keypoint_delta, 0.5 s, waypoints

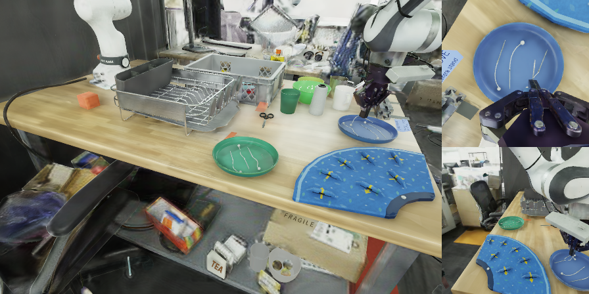R 483 345 755, -1 100 2, -95 0 -30, 1. Camera 414, 1 54 84, 100 -2 0

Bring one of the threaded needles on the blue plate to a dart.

R459460412492500503512500489
